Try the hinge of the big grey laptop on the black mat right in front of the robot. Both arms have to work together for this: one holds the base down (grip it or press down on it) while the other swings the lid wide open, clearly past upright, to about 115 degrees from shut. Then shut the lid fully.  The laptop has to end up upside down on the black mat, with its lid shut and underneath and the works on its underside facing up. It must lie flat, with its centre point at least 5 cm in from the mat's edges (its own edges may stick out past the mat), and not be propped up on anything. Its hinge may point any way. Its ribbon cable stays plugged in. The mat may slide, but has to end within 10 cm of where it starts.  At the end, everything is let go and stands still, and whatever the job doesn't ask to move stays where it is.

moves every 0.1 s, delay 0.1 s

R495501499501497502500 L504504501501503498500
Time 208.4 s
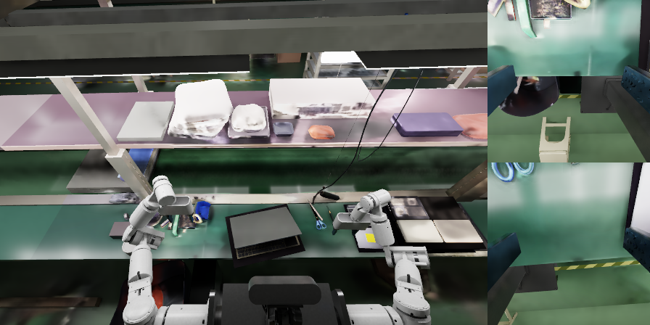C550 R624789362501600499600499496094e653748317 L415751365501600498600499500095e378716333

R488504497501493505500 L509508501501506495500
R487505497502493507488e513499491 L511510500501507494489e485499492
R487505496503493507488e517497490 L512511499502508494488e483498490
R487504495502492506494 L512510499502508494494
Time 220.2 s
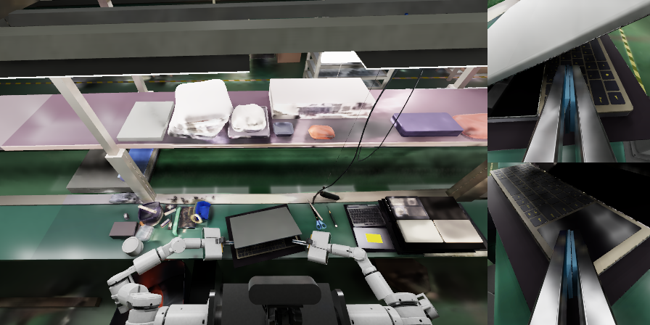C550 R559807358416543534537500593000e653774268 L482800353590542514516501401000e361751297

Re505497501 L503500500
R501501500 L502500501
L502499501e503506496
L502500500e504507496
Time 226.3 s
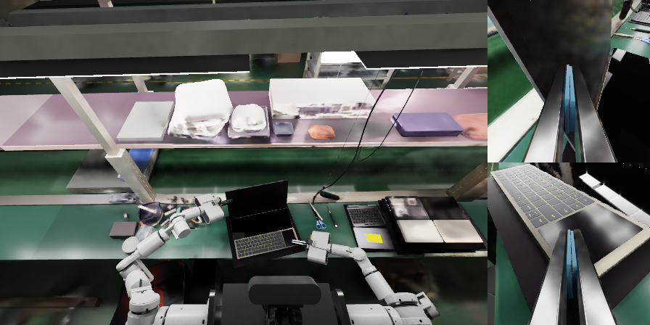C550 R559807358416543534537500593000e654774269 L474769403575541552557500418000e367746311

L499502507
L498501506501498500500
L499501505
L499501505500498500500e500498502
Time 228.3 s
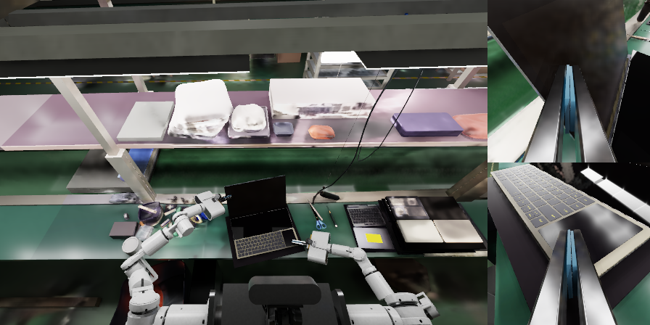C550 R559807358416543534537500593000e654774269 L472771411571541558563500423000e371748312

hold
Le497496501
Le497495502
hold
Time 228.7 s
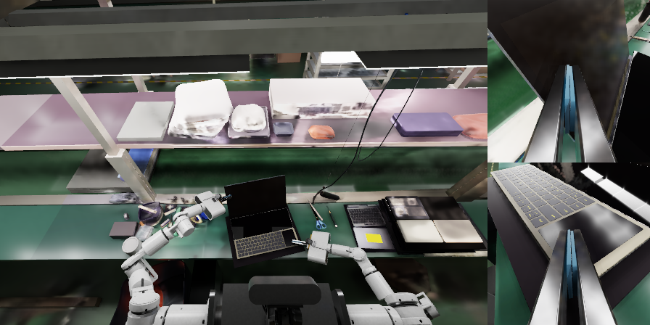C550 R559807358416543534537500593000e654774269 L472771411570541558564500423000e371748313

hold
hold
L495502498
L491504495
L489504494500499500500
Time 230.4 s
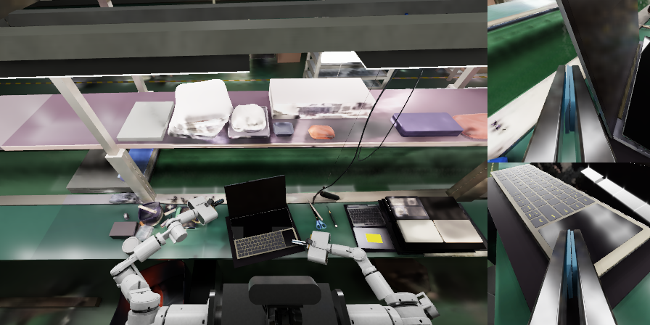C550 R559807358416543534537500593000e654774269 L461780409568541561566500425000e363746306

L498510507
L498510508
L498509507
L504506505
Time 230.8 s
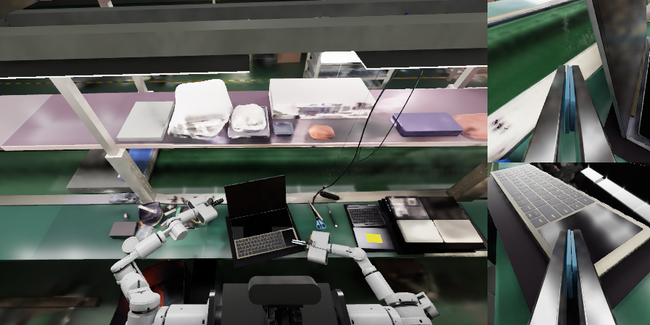C550 R559807358416543534537500593000e654774269 L459785412568541561566500425000e364745309

L510505505e513514501
L512506505e515516501
L507504502
L508502501
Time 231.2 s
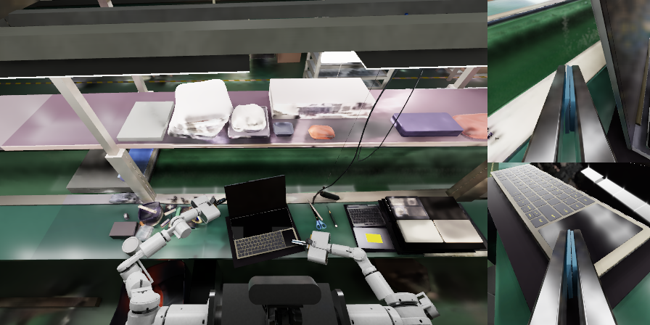C550 R559807358416543534537500593000e654774269 L463787415568541561566500425000e368748310

L511503502
L514503502
L512502502
Re505497501 L511499499
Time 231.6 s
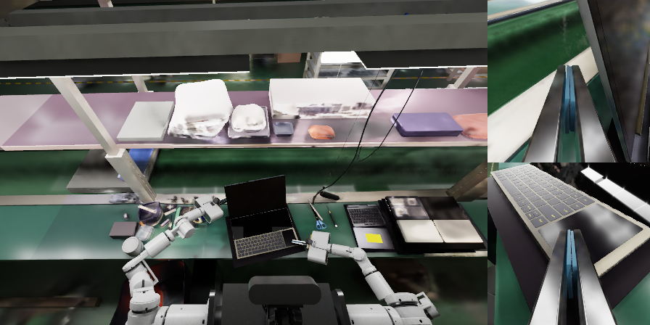C550 R559807358416543534537500593000e654773269 L468788415568541561566501425000e372751311

Re505497501 L511498495500501500500
L508496491500502500500
L505493490500502500500
L503495492
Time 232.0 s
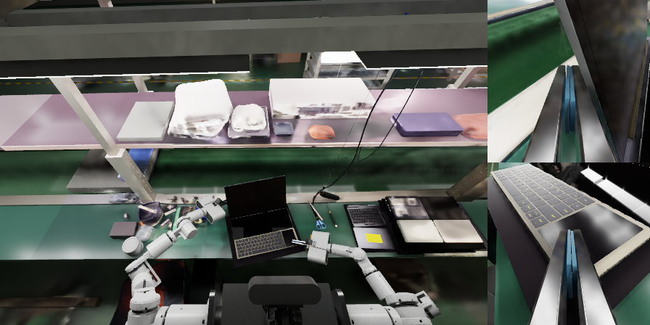C550 R559807358416543534537500593000e655773269 L470787414568541560566501424000e374753310

L503495491500503500500
L504494488500504500500
L503494488500503500500
L503494489500503500500
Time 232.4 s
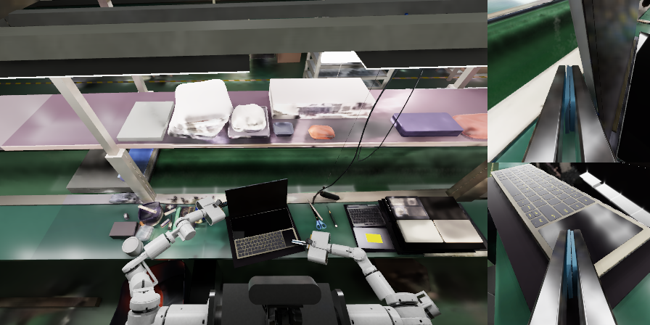C550 R559807358416543534537500593000e655773269 L472785409571542557562501422000e371751310

L503495488499503500500
L503495487499503501500e496498498
L503496487499504501500e497499498
L503496487499504501500
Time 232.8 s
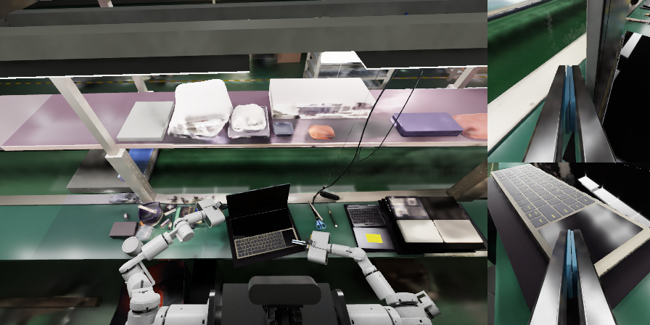C550 R559807358416543534537500593000e655773269 L473784404573543553558500419000e369750309

L503496490
R500499499 L502498490499502501500
R501497499 L503499487499504502500
R501496499 L503500486499504502500
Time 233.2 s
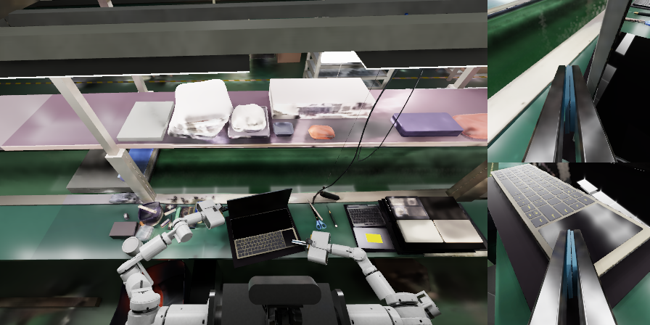C550 R559807358416543534537500593000e656773269 L474782399575545549555501416000e368749309

R501497498 L503499486499503502500
R500498498 L502499490499502502500
R502497496501499501500 L502501490499503502500
R504496494501498501500e511493501 L503502487498504502500
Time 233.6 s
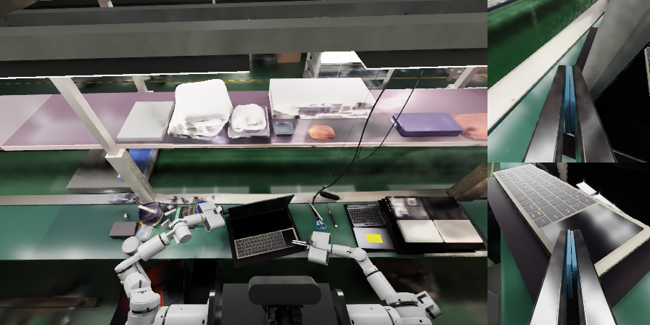C550 R559807357416543534537500593000e657772269 L475782394575548545551501414000e366747309

R505497493499497500500e513492503 L503503486498503502500e500502498
R505497493500497499500 L503502486499503502500e501505496
R503497494 L503502489499503501500
R505498494500497500500 L502504490499503501500
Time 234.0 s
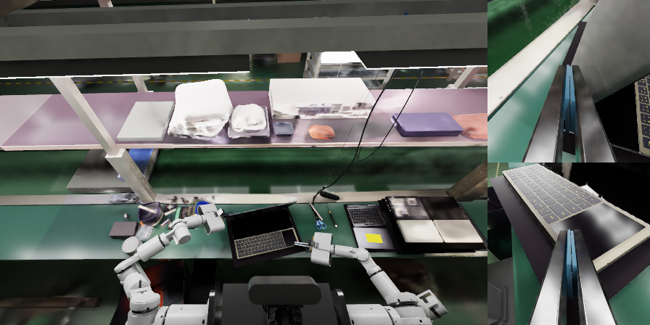C550 R561805354415543531534499594000e661770269 L477783388576551540546501411000e366747309

R507500490499494500500 L502505488499503502500
R508500489500494500500 L502505487498503503500
R507500490500495500500 L503506487498503503500
R505500492499497499500 L502504491499502502500e503506497
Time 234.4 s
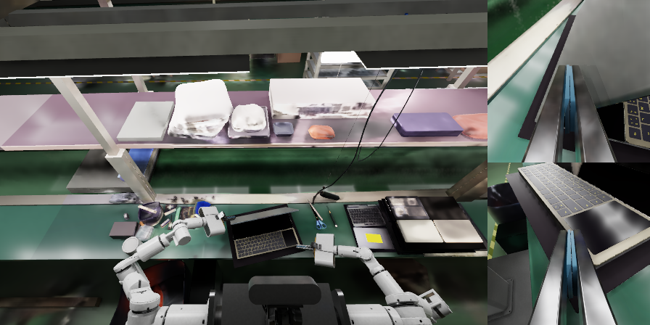C550 R564805350413543524526499597000e663768269 L478784383576554536542501409000e365746309

R506500492500496499500 L502505492499502501500e504509496
R507500490500495500500 L502508489499502502500
R507500489500495500500 L502509488499502503500
R508500489500494500500 L502509488499502503500
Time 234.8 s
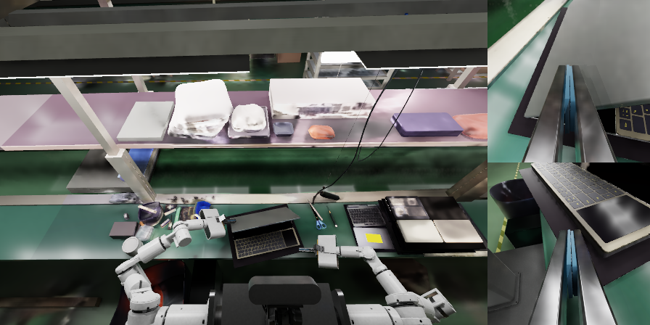C550 R566806345412544518520500598000e665766270 L479787379576557533539501408000e366748308

R506500492500496500500 L502506491
R506500492500496500500 L502507492499500502500
R507500490500495500500 L501510492
R507500489500495500500 L502511491499500502500e503506497
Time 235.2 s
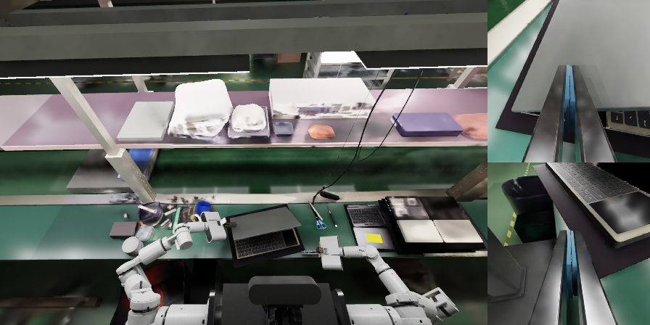C550 R569806341411544511512500599000e667765270 L479790375574560531538501407000e367749307

R507500489500494500500 L502511490498500503500e498496503
R506500492499496500500 L501508493
R505500494499497500500 L500508495500500502500
R505501493500496500500 L501511494499500503500
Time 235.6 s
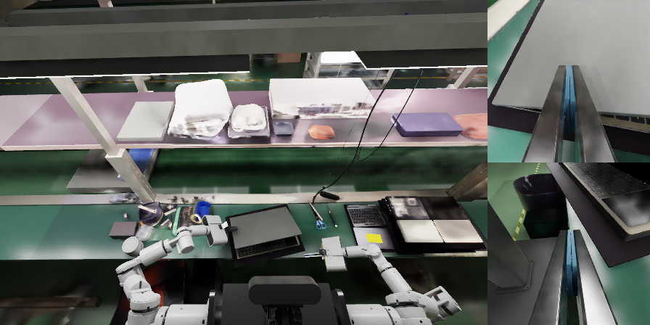C550 R572806338411544505505500600000e669763271 L480795371572562530538500407000e367749308

R505501493500496500500 L501511494e504506498
R504501494500497500500 L501509495499500502500e504508496
R504501494500497500500 L501508496
R503501495 L500507497
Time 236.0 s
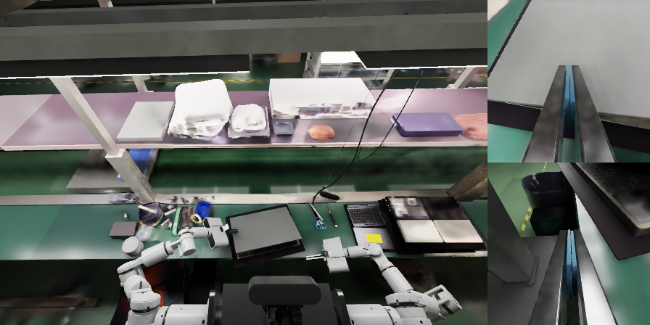C550 R574807335410545500500500600000e669763272 L481798369570565529537501407000e367750308

R502503498 L500507497500500501500
R501505499500499500500 L500507497
R500505500 L500506498499500501500e508514492
R500504500 L501506498e510516491
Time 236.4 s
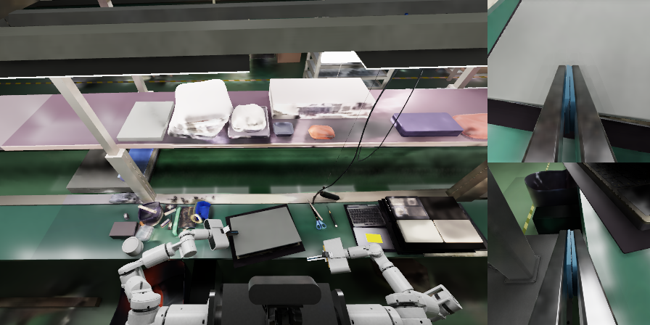C550 R576808334410545499498500600000e669763272 L481801368569566528537501407000e368752306

R500504500 L503505497
R500504500 L500505498
R500502500 L500503499
R500502500 L500503499e506509494
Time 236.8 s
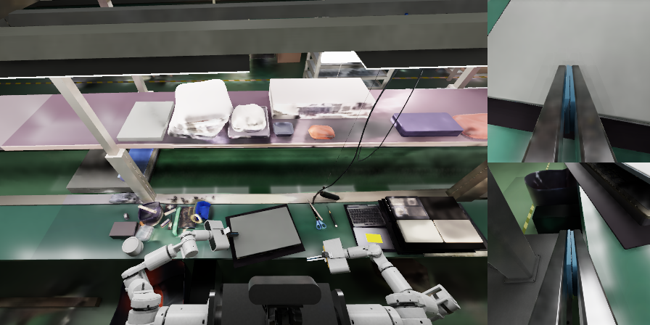C550 R576810334410544498498500600000e668763272 L481803367569567528537500407000e371756304

R500503500 L500503499e507511493
R499503500 L500503498
R499502500 L500502499
R500502500 L500503500
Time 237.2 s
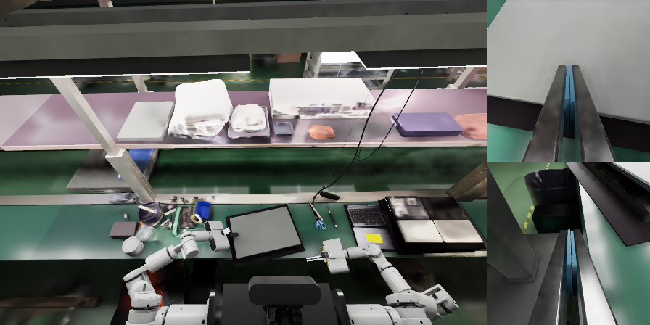C550 R576811334410544498498500600000e668764272 L481804367569567528537500407000e372759302

R500502500 L500503500
R500502500 L500502500
R500502500 L500502500e505506497
R500502500 L500502499e506507496
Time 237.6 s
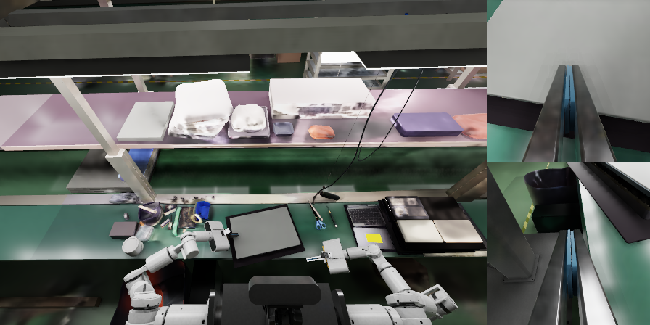C550 R576812334410544498498500600000e667764272 L481805367569567528537500407000e372759301

R499502500 L501502499
R499502500 L500502500
R500501501 L500502499
R500501500 L500502499
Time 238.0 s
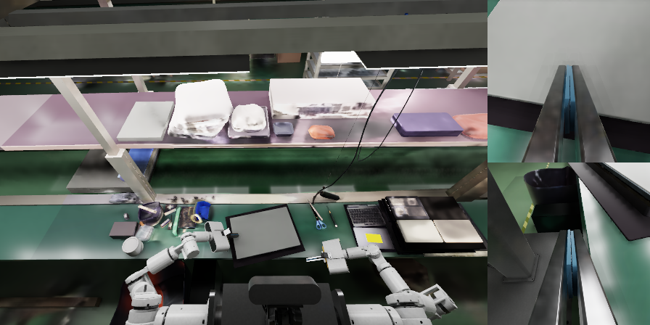C550 R576813335410544498498500600000e667765272 L481806367569567528537500407000e374761300

R500502500 L500502500
L500502500
L500502500
hold
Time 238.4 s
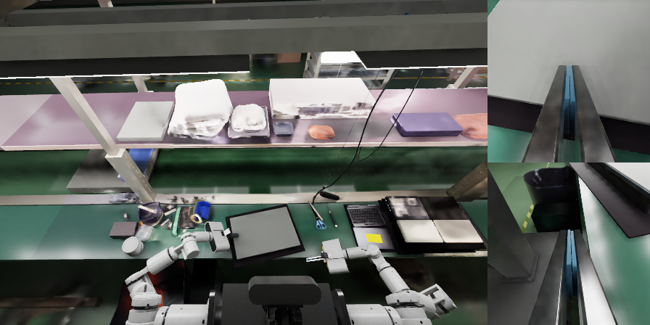C550 R576814335410544498498500600000e666765272 L482806367570566528537500407000e374761300

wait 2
L503497502
L506493505
L508494508
L509496510500501501500
L509497510
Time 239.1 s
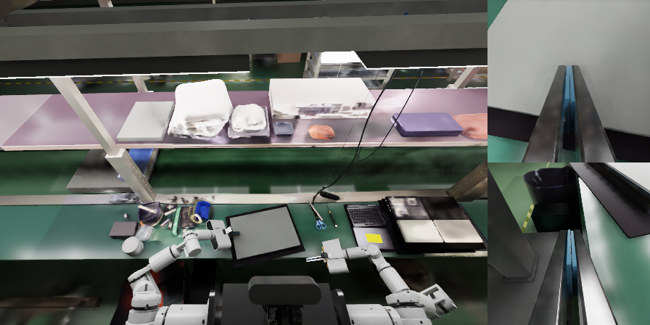C550 R576814335410544498498500600000e666765272 L484805369569567528537500407000e376761303

L510496510
L510496510500501499500
L509497511
L508499511500501500500e513502507
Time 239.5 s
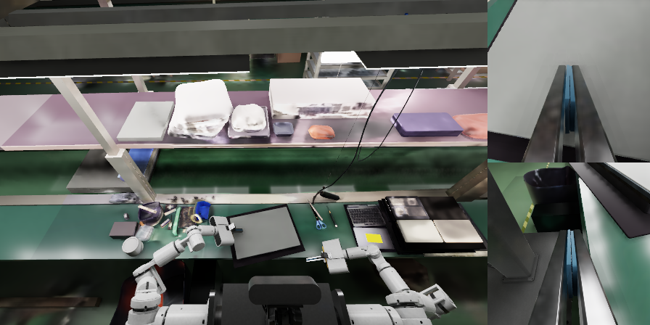C550 R576814335410544498498500600000e666765272 L488804373569567527536500407000e381760308

L508500511500502500500e514503506
L509499511
L509499511500501499500
L508500511
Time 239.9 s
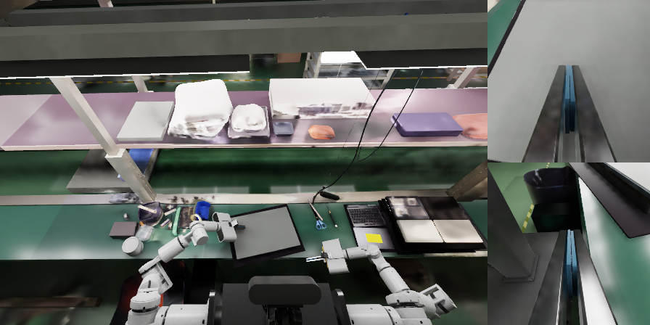C550 R576814335410544498498500600000e666765272 L491804378570567525534500406000e386760311

L507499509500501500500
L507499509
L508500511501502500500
L508500511
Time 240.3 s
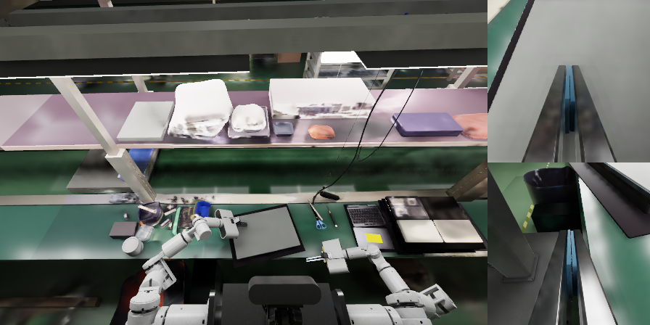C550 R576814335410544498498500600000e666765272 L494804382571567524532500405000e390759315

L509499512500501499500e514499507
L509499512e514499507
L509499511500501500500
L507499509
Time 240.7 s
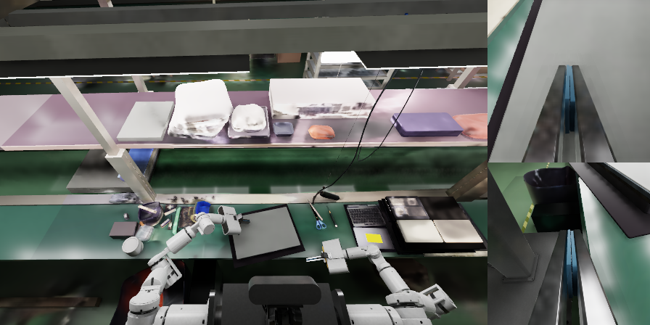C550 R576814335410544498498500600000e666765272 L498804387572566522530500405000e395758318

L506499509500501499500
L507500511
L508500512500501500500
L509499511
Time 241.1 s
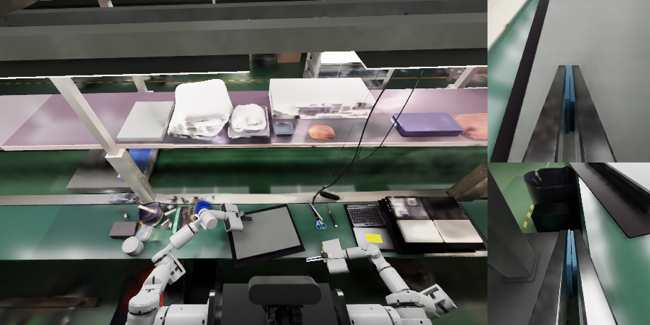C550 R576814335410544498498500600000e666765272 L501804391572566521528500404000e399756322

L509499512500501500500
L508500512500502499500
L506499509
L506499509
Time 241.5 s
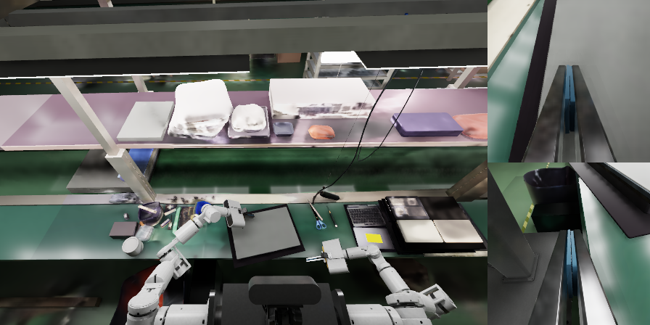C550 R576814335410544498498500600000e666765272 L505804395573565519526500403000e404753326

L508499511500501500500
L509499512501502500500
L509499512
L508499512500501500500
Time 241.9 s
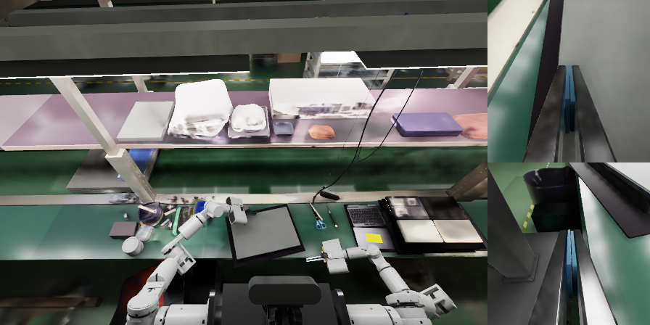C550 R576814335410544498498500600000e666765272 L508804400574565518524500403000e410749329

L508499512
L506500510500501500500
L506501510
L506504511
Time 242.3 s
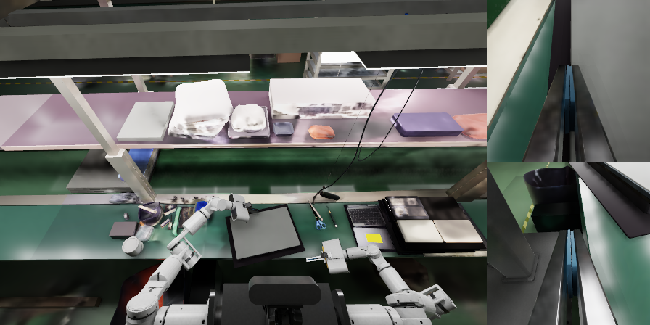C550 R576814335410544498498500600000e666765272 L511804404574565516521500402000e417745332

L506504512500501500500
L505503510
L502508506499499501500
L501511503500499502500
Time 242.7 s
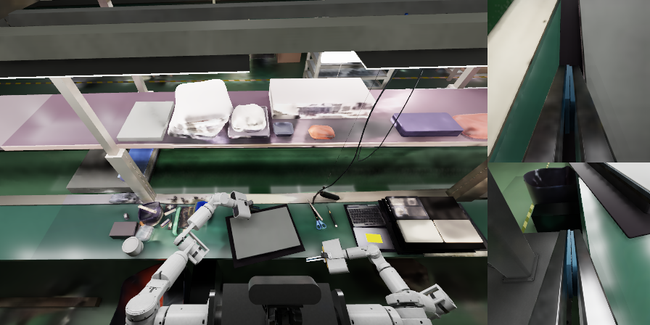C550 R576814335410544498498500600000e666765272 L514806408574565515520500402000e425739335

L499507501
L499506500500500502500
L499508499e502497502
L500504497
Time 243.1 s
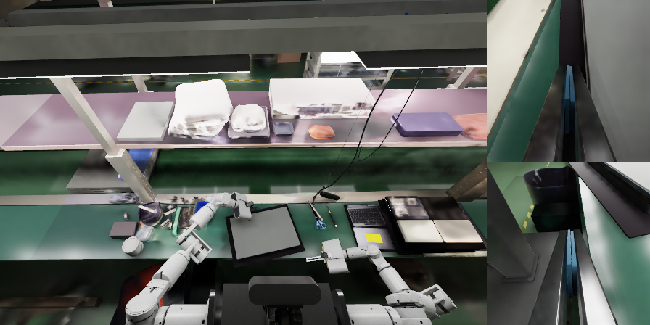C550 R576814335410544498498500600000e666765272 L514810408573567515521500402000e427739336

L500501496
L500500496
L499501496
L499501495
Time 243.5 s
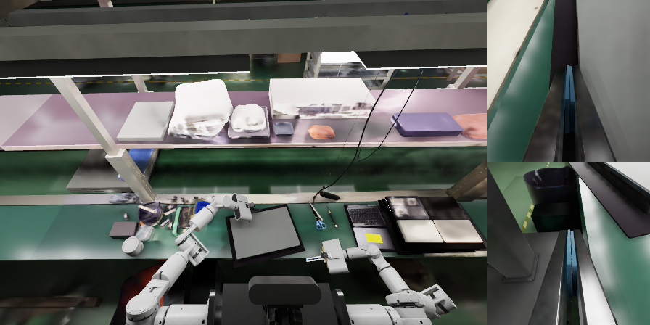C550 R576814335410544498498500600000e666765272 L515810406573567516521500402000e425741335

L500501494
L500501494
L500501493
L500500493
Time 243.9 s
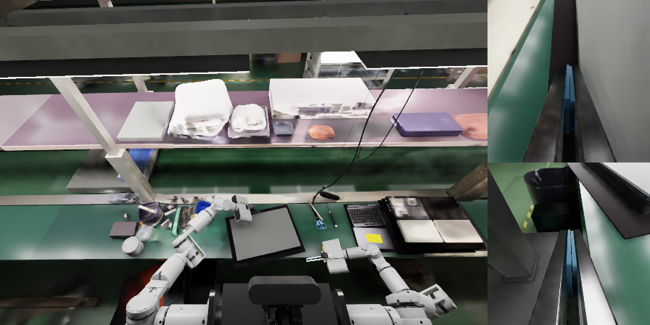C550 R576814335410544498498500600000e666765272 L515810404573567517521501402000e421744333

L501500493
L501500492
L501500492
L500500492
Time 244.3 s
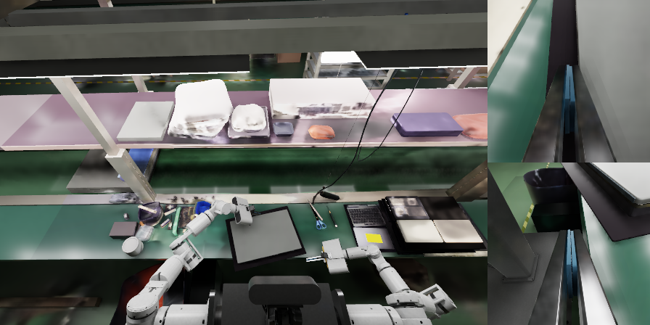C550 R576814335410544498498500600000e666765272 L515810401573567516521501402000e418746332

L500500492
L501500492
L501500492500500499500
L501500492
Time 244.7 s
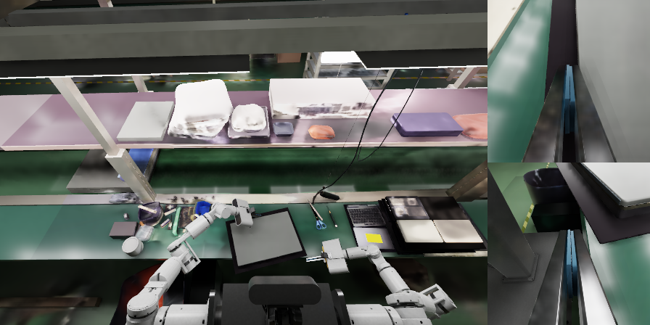C550 R576814335410544498498500600000e666765272 L516809397573567517521501402000e416748330

L501500492
L501501492
L501501492e502509493
L502501492e503511492
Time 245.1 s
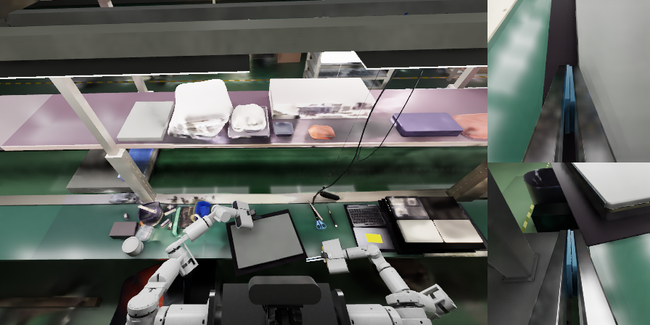C550 R576814335410544498498500600000e666765272 L516809394573566517521501402000e413751329

L502501491
L501501491
L501501492
L502501492
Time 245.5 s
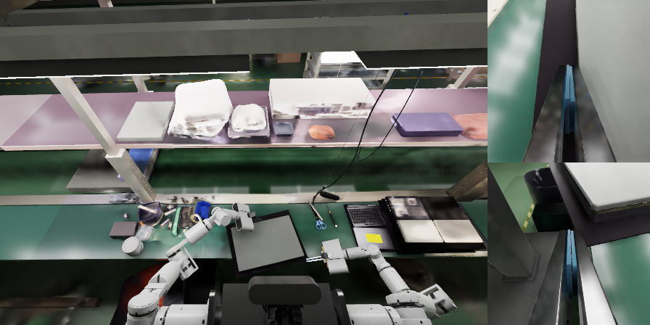C550 R576814334411545498498500600000e666765272 L517809391573566517521501402000e413755326

L502501491
L501501491e502509492
L501501491e504509492
L501501494
